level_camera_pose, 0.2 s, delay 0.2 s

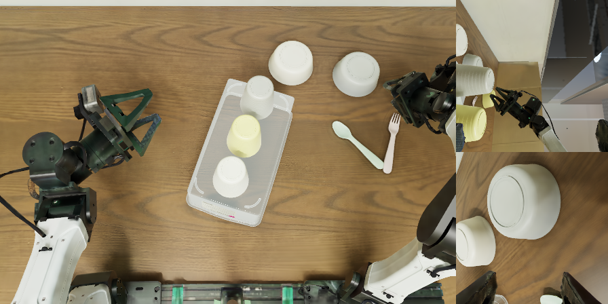R 380 775 405, -28 75 60, 58 63 -52, 45. L -131 610 287, 74 1 67, 0 -100 2, 92. Camera 889, 1 95 32, 100 -1 0
R595694351472575560558563448045 L467652322574501567500400502092

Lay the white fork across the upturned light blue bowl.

R599697336491586550582534455036 L467652322574502567500400502093
